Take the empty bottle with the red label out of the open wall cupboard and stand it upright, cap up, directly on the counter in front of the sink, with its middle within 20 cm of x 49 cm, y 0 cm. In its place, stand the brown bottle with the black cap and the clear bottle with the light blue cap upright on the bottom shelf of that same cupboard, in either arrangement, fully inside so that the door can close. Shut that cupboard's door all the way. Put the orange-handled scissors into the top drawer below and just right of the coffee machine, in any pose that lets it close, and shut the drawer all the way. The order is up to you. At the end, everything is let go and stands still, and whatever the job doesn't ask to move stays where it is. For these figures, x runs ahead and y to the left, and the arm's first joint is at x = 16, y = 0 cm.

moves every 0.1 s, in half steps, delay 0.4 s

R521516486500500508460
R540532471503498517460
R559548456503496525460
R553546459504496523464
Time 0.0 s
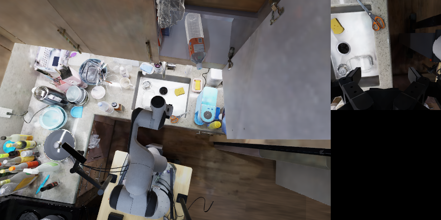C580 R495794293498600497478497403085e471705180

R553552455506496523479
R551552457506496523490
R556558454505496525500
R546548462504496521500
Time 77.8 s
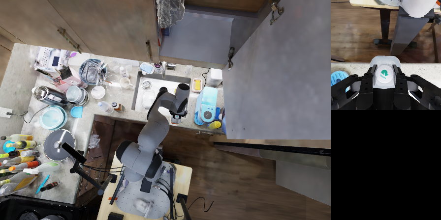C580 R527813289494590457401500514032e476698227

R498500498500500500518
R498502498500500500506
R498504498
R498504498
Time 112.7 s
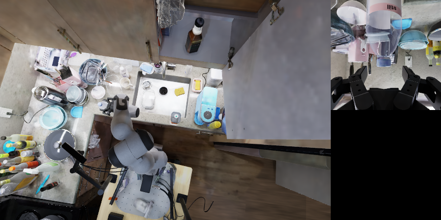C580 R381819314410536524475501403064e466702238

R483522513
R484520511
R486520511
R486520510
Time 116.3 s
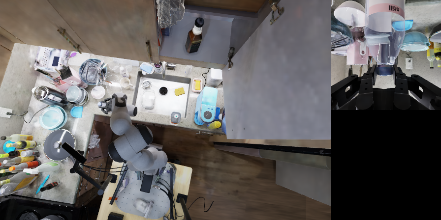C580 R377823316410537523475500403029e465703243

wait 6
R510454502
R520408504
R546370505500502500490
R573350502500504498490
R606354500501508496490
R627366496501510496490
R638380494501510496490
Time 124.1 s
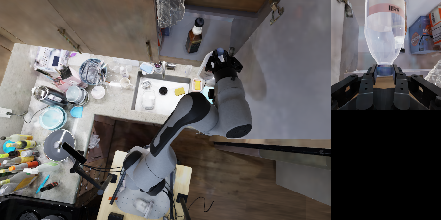C580 R559651334503538593400499504029e483697213

R532496608503512496490
R527496593503510496490
R527500595503510496490
R525504590503508496490
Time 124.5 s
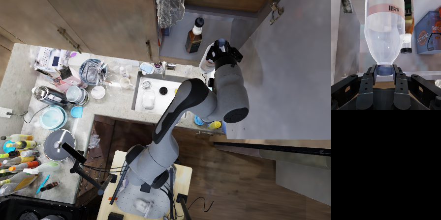C580 R562653345506538592400499507029e487698220

R522504586503508496490
R521504581503506496490
R519502573503506496490
R517502560503506496490
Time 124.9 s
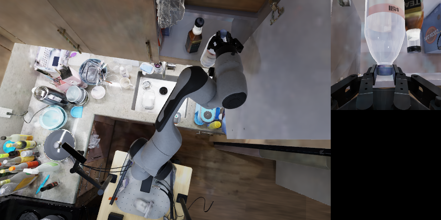C580 R565655358509538592401498511029e491700229

R513502551503506494490
R510502543503504494490
R507502540503504496490
R507502536
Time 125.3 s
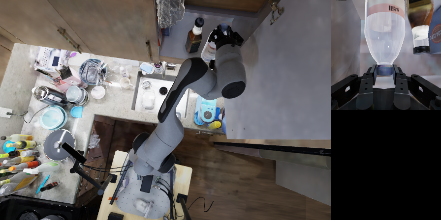C580 R566657365510538592401498512029e493701234

R507502536503504496490
R509506538
R507506536
R508506534
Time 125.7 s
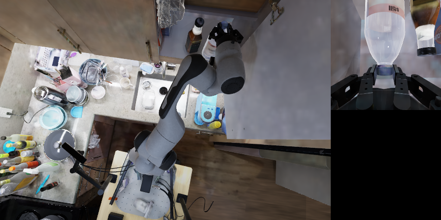C580 R567659367511538592401499513029e494702237

R507506530
R507506528
R507506528
R507506528
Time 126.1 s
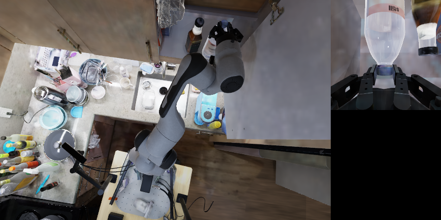C580 R567659369512538592401499513029e495702237

R505506525
R504504519
R504504511
R504504503
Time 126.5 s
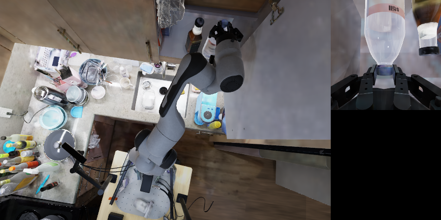C580 R568659370512537592401499513029e495703238

R502504498
R501504494
R501504494
R501504494
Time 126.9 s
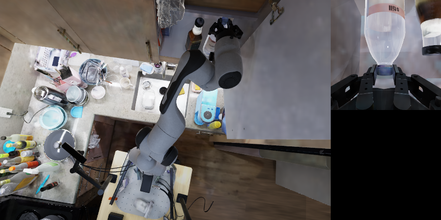C580 R568659373513536592401500514029e496704241

R501504494
R501504494
R501504494
R501504494
R501504494
R501504494498500500524
R499504496498500500524
R499504496498500500524
R499500496500500500517
R497490495502500500506
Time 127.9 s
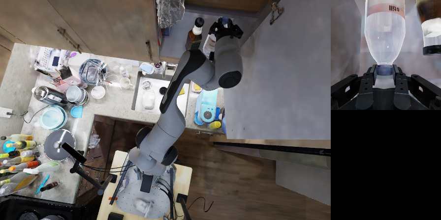C580 R568659373513537592401500514032e496704241

R494484497
R493484497
R493484497
R494486497
